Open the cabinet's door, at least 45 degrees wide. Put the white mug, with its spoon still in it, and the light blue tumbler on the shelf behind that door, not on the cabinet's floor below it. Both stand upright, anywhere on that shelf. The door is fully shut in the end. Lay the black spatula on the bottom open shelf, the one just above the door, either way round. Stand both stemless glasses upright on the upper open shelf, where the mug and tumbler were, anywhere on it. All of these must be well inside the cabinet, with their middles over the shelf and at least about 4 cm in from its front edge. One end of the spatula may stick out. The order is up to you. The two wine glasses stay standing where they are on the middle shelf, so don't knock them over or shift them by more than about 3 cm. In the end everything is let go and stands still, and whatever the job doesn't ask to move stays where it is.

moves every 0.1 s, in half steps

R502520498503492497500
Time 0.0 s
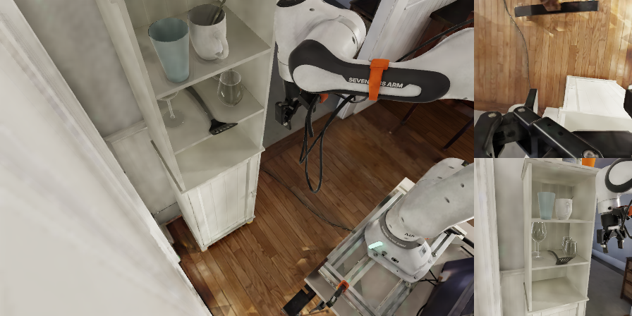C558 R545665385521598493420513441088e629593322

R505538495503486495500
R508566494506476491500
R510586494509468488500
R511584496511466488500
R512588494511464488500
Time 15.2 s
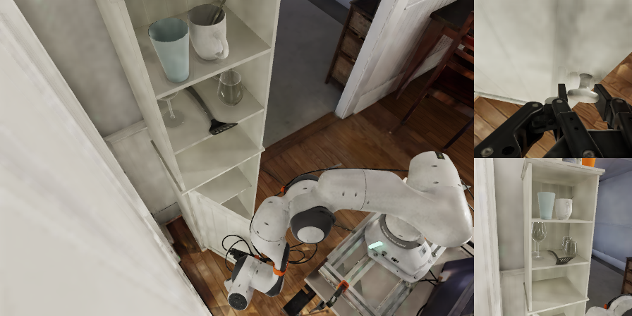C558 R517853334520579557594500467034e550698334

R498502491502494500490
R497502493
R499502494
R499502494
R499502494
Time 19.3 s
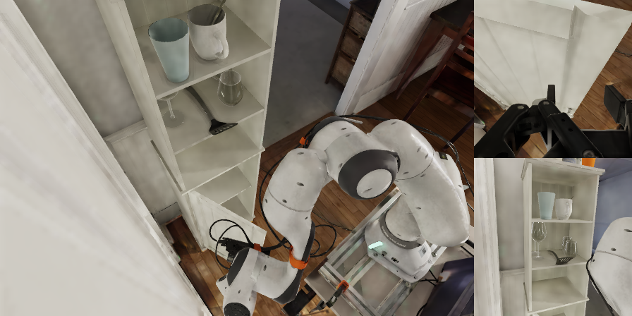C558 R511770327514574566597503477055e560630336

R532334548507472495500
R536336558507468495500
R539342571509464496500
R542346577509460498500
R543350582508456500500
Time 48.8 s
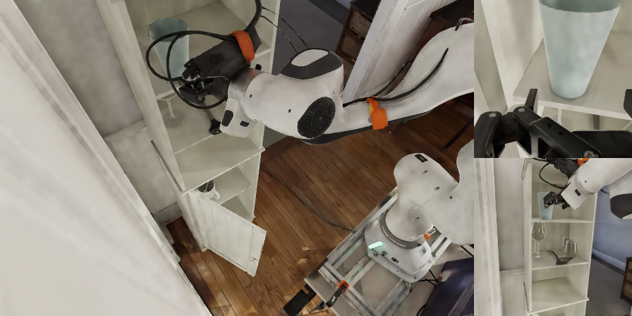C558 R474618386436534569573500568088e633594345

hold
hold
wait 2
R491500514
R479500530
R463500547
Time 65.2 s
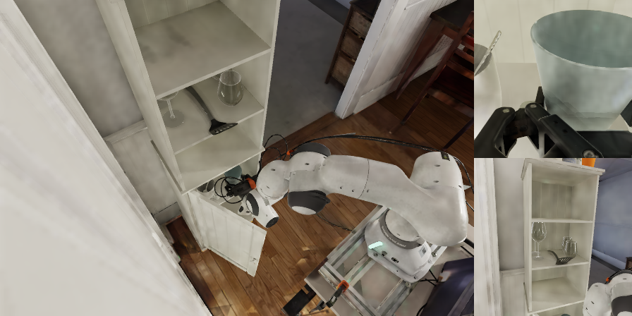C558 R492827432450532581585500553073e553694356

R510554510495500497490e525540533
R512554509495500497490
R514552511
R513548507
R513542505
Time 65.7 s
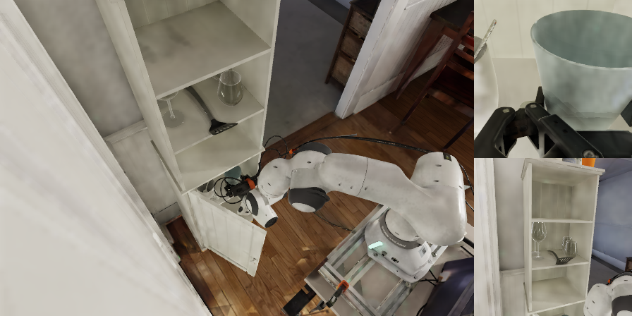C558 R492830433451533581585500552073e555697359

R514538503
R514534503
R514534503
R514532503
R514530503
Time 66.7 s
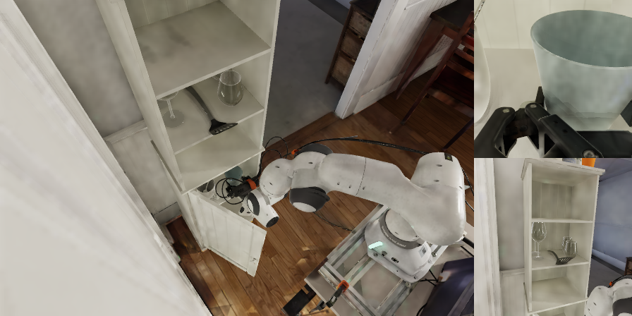C558 R494835433450534580585500553073e557701360

hold
hold
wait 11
R502500498500500500515
R502500498500500500515
R502500498500500500515
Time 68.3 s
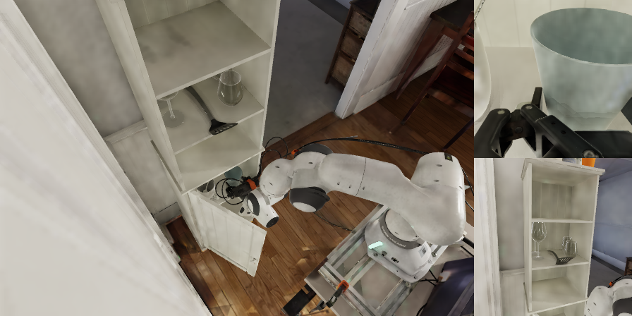C558 R494836433450535579585500553083e557701360

R500496500500500500509
R497494503
R497492505
R497492505
R497492505
R497492505
R497492505
R499494506
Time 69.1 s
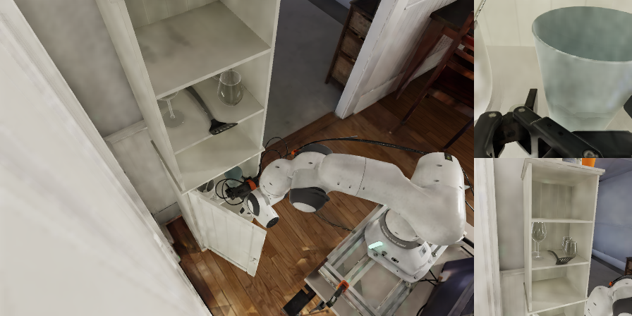C558 R494835433450535579585500553088e557700360

R512494484
R527496465
R543494438
R551490419
R558486409
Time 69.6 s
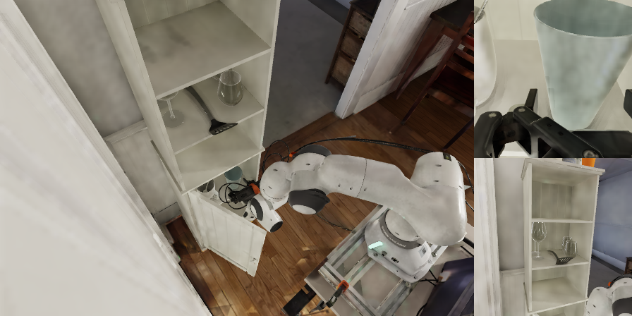C558 R498836426450535579584499554088e555698357

R558472407
R560458409
R559448413
R547452439e483436486
R548426441495498497490e480402489
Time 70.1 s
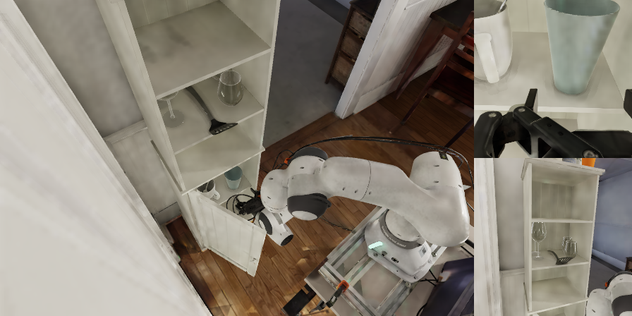C558 R506832411449535579584499554087e551689351

R555402441491494494490
R557370441484488488479
R553346438478482487486
R541372454482484490474
R545368457480484487484
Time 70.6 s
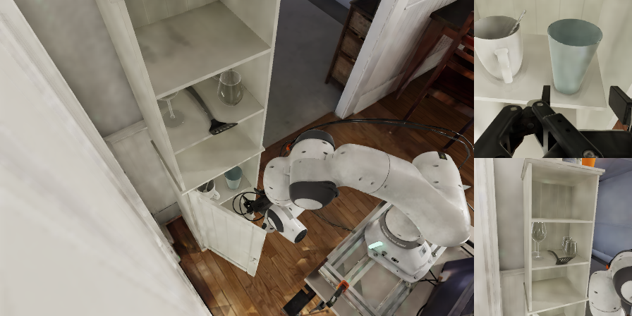C558 R513814403446544572580498560060e550666349

R549364456479482485486
R550356444477482482481
R550344436475484484488
R542338424476492486481
R528374439484494490490e569352467
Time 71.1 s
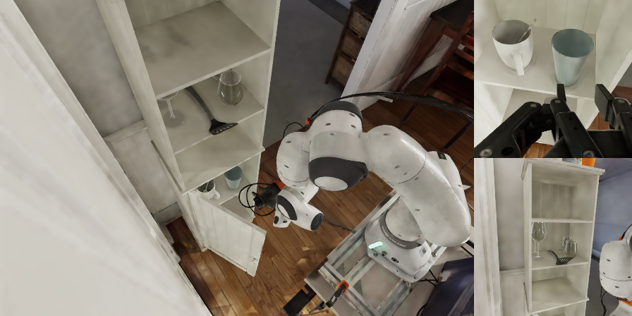C558 R521793394447559561575500566032e557638347

R525376436488496491491
R523378427490502491492
R522372415492510492492
R518362406494516492489
R514358396493520494494
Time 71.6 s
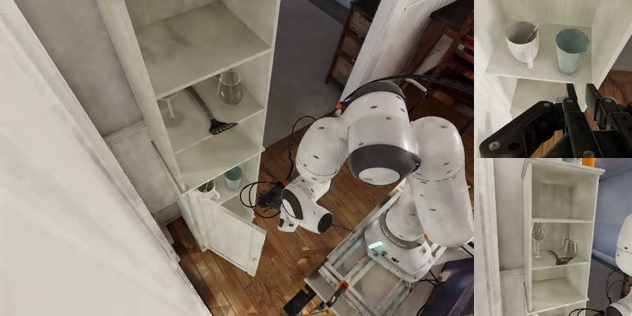C558 R525773381454566560579500561016e572616340

R513356392493522494490
R513358392493522496494
R509364389493524496491
R504372386495526497495
R492400391497526497493
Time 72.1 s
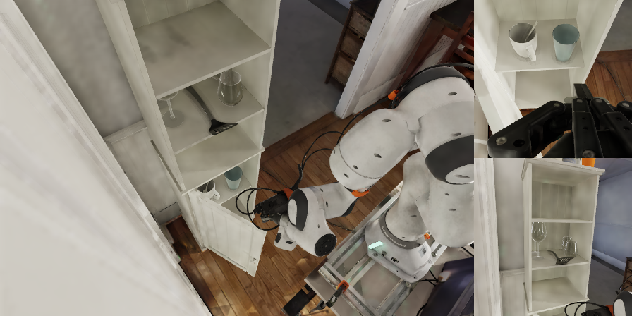C558 R526752359467570563589501545002e592601331

R480426401500524498500
R475448414504524499500
R476470445505516497500
R464484444507516497500
R456496443507520497500
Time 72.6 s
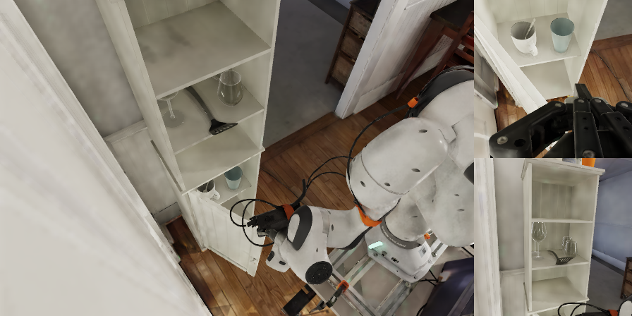C558 R524743344476571567595502532000e598598326

R447502428509524498500
R450510439507518495500
R448520433507518495500
R448530433507522495500
R445532426509526496500
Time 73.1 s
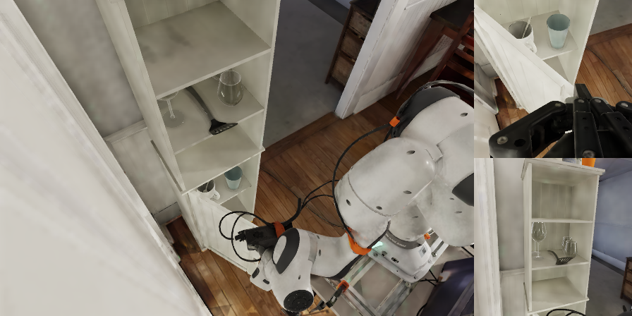C558 R517743333485569571598502520000e589603321

R451558437511522496500
R462584452511518498500
R476584472511514498500e406578472
R488594491511510498500e410578479
R491596502511506498500
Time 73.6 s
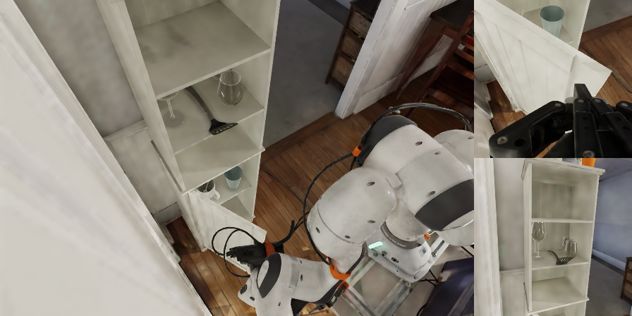C558 R514755326491566574599500512000e576613315

R488582508508504500500
R492584519510502502500
R494586525510500502500
R494572525510500502500
R507556543508498502500
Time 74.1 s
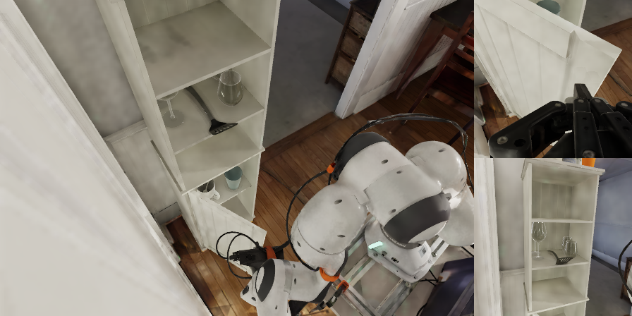C558 R517769330492563577599499511000e568622313

R515540559508494502500
R518526564507494504500
R530514573505492503500
R538508576503492503500
R540502575502492502500
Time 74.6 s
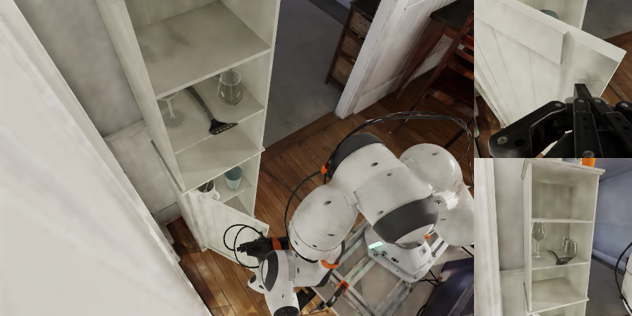C558 R522773341488558580599499515000e566624314

R541496581502490502500
R538490585500488502500
R533488577500490502500
R530490583498490502500
R527492586498488502500
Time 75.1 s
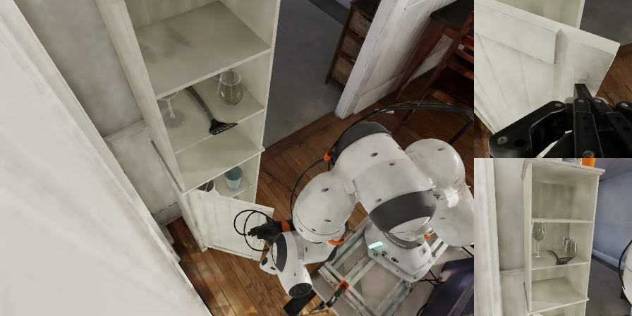C558 R529774356483557581598499522000e566622319

R520494581498488502500
R517496586498488502500
R512496589498488502500
R510496582496488501500
R505498587496488501500
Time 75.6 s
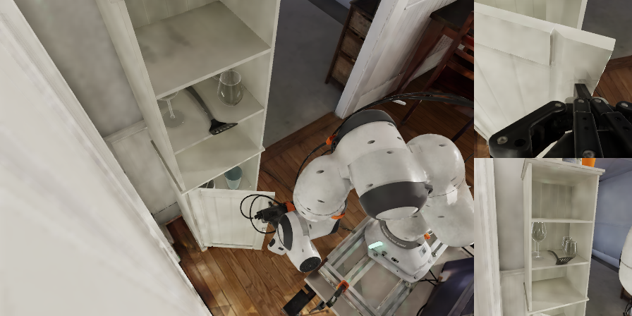C558 R532774372476557579595498530000e566621325

R500498590496486501500
R497498585498488502500
R492498588498488502500
R487500591498488502500e501500560
R485502585498488502500e501504558
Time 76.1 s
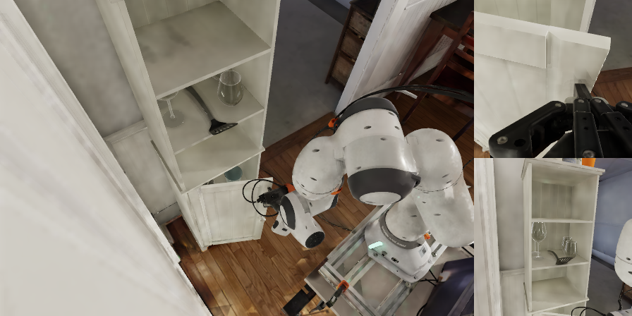C558 R532774388470557576593499538000e566621333

R479504590498488502500
R472506594498488502500
R468508587498488502500
R461512590498488502500
R458516585498488500500
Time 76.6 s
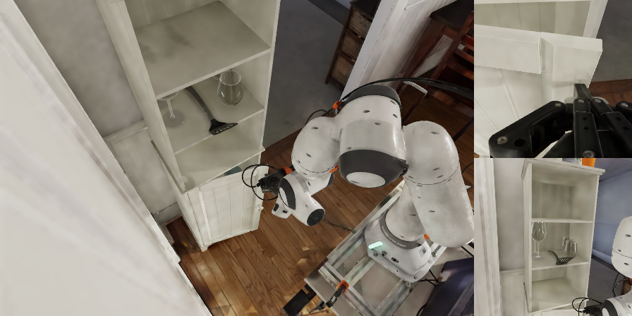C558 R530773403464557574590499545000e567621341

R459518581498488500500
R466518558498492500500
R468518550498492500500
R470518542498494500500
R471518536498494502500
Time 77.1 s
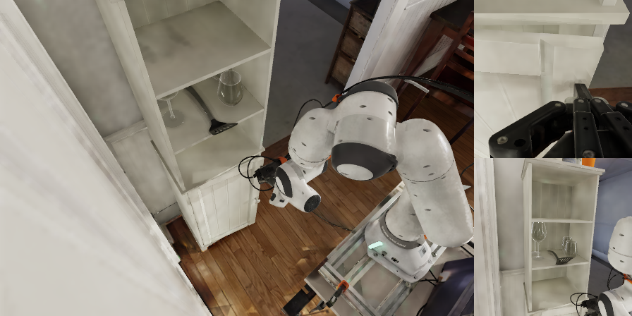C558 R526774412461557572587499549000e566623346

R473516537
R475516535498496500500
R476514533
R477514528
R479514528498496500500
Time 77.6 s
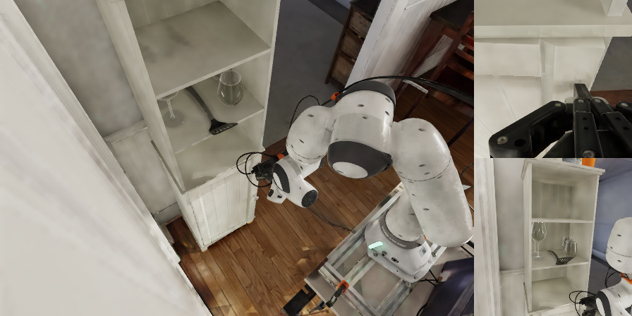C558 R524774416460557571587500549000e565625348

R479514528
R479512530
R482512527498496500500
R482512523
R486512517
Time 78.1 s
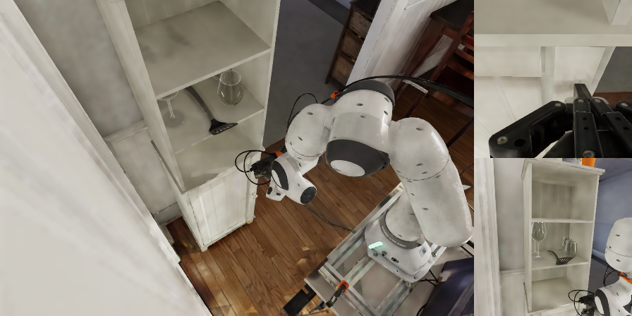C558 R522774419459558571586499551000e565625349

R487512513
R487512511
R487512511
R489510512
R493508511
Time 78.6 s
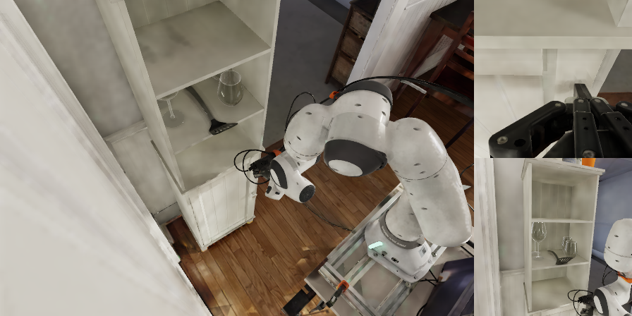C558 R521775420458558570586500551000e565626350

R497506505
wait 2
R498498498
R498496498
R498496498
R498496498
R498496498
R498496498
R498496498
R498496498
R498496498
R498496498
R498496498
R498496498
R498496498
R498496498
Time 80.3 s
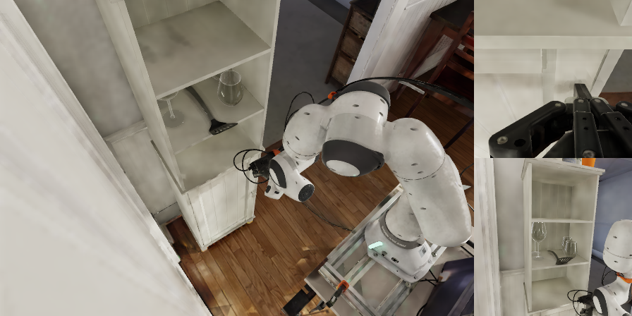C558 R521776421458558570586500551000e564627350

R500496498
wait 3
R513490480
R525484463
R537458430497504505500
R544436407496510509500
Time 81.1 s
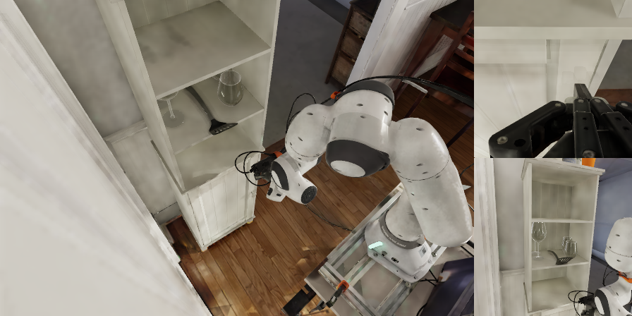C558 R523775415458559569586501551000e567624348

R533404403489520520514
R517380407485526527505
R501364424482532533506
R494360439480536534500
R492364445476536533507
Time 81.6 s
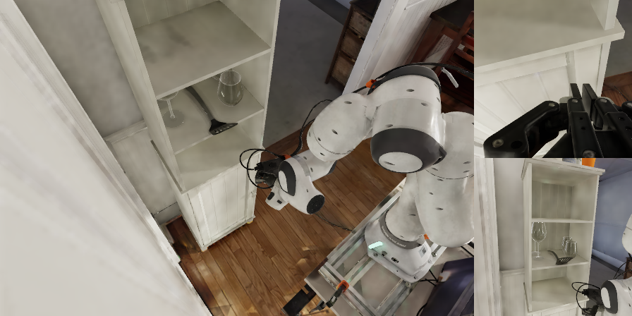C558 R522755400459559569591521535010e582608342

R490370446474536533500
R490374446474534531507
R488376446474534531500
R488378446477534530507
R488380446477534530500
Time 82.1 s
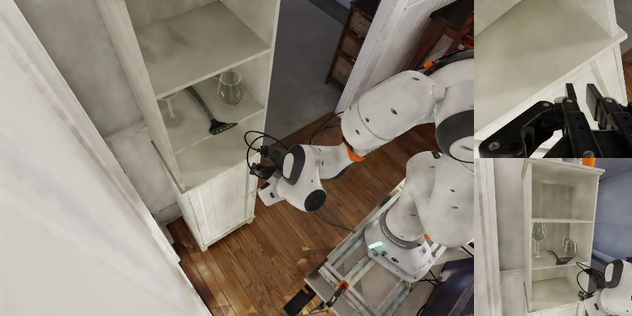C558 R516732391461562568588546508020e604597339

R488382446477532530507
R487384448475532529500
R489384448475532529507
R489384450475534529500
R487386450475534529506
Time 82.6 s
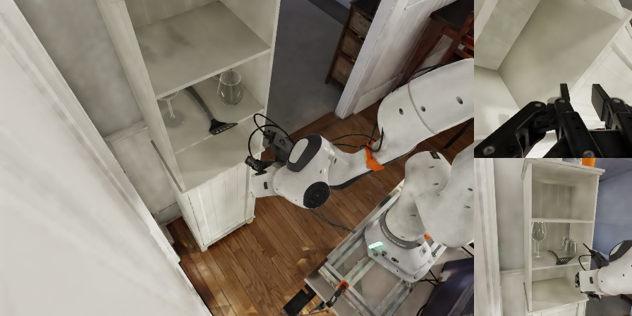C558 R510710380461565565575563481031e623593337

R488388452477534528500
R484388461479534528506e571500484
R480386473480536526500e555502484
R467384499480536526505
R460384524480538526500
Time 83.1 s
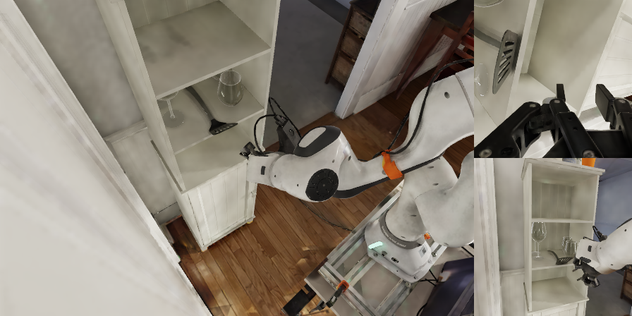C558 R505688373460567562554572456039e637593335

R453394555482534523500
R448408574485532519500
R457438572489526512500
R465466564490520506500
R476494542494514499500
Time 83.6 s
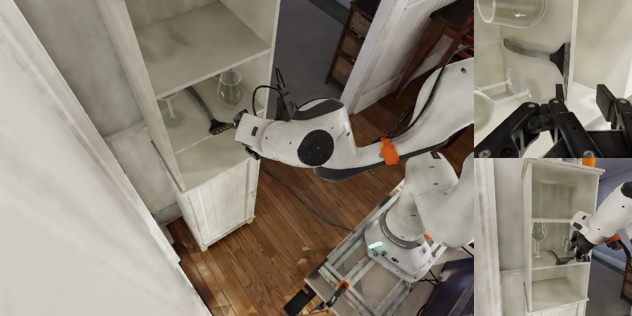C558 R499670382459566562535575443040e638593335

R482512527497508495500
R484520515497504493500
R487522511498504491500
R489520512498504491500
R489520512499504494500
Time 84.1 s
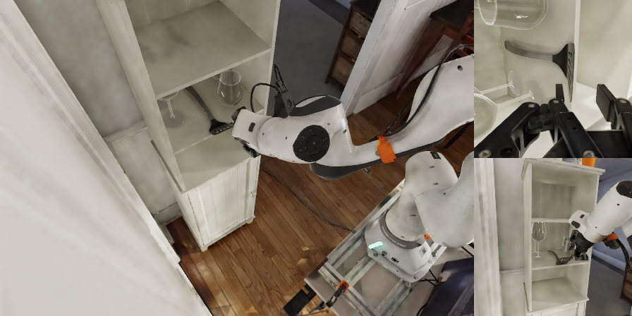C558 R498670383460567562534574442040e637593335

R491516512500504492500
R493512511501502494500
R496504507
hold
R504496501
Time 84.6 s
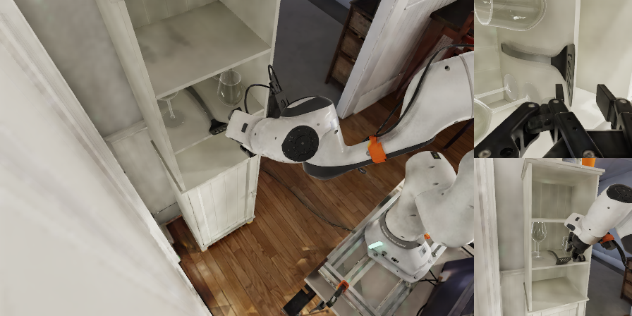C558 R496672385463568563535573442040e633592336

R504496499
R505498497
R507498497
R507498497
R507498497
R507498497
R507498497
R507500497
R505502497
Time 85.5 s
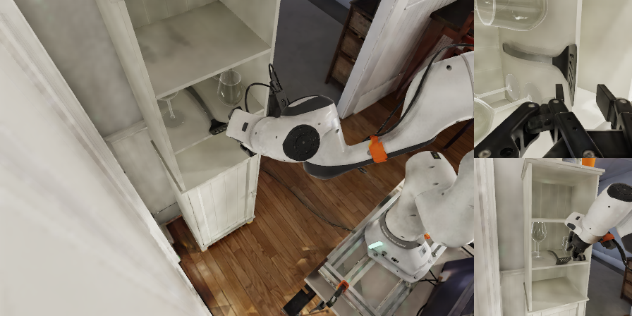C558 R496671385462568563535573442040e633592336

R504502499
hold
hold
hold
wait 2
R489514512500500500493
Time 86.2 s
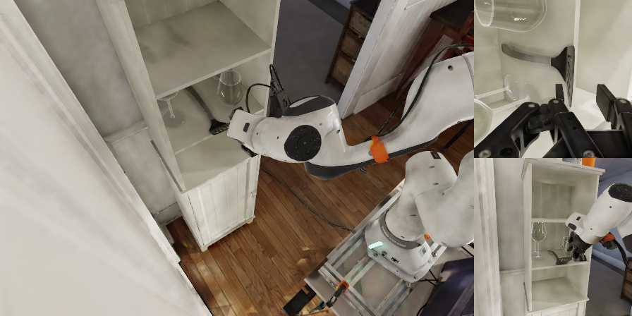C558 R497672385463568563535573442038e633593336

R479526522500502500493
R470540534500502500493
R460550542
R457540535
R455534533
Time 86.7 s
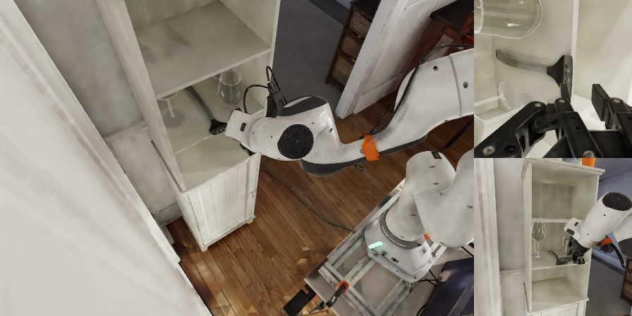C558 R496677389465569563536572441030e629592336

R454528529
R456526529501500506500
R459526527501500506500
R462520522
R465514517
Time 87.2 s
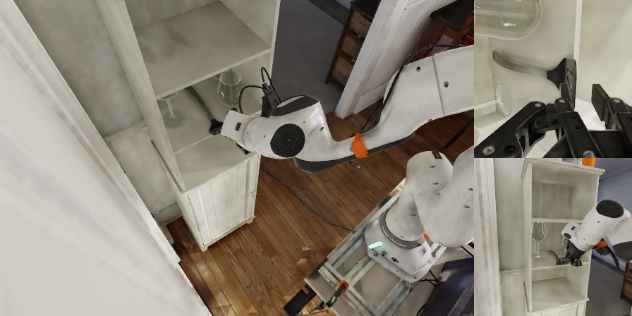C558 R494681393465569563536572441030e624593337

R469508511
R472504508501500506500
R472504508501500506500
R474504506501500506470
R476506507499500504470
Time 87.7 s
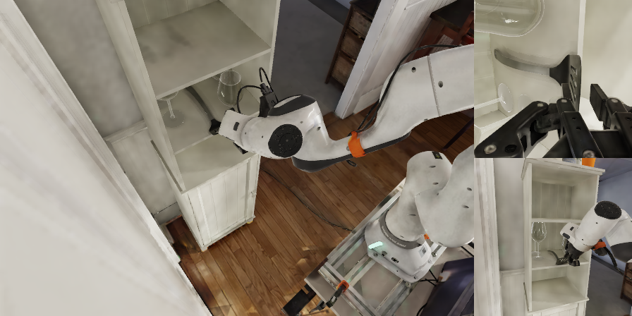C558 R492682393464568563535573441022e622593337

R485506505500500502473
R491502504500500502482
R496500501500500500492
hold
R502498498
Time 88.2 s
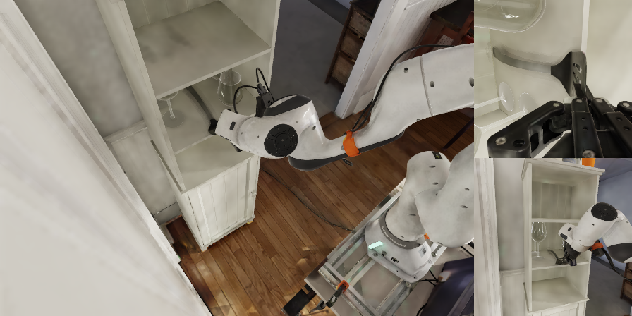C558 R490682394463568563534573441003e620593337

R505498497
R505498497
R505498497
R505498497
R505498497
R508494492502500500497
R512490484
R515486481503500503497
R518482475
R519484480
R518484486
R517488489
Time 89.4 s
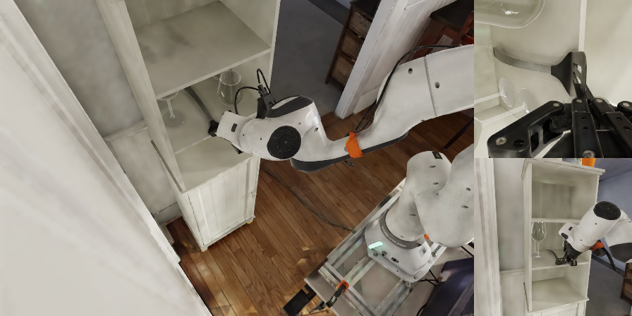C558 R490681392462568563534573441003e622593337

R516490493
R516492493
R516492493
R514492493
R510492494
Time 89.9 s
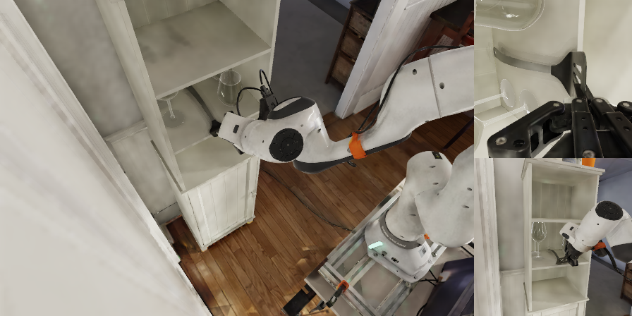C558 R491680391462567564534574442003e623593337

R505494497
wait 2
R498504502
R498504502
R498504502
R497502503
R497502503
R495502503
R495502503
R495502503
R495502503
R495502503
R495502503
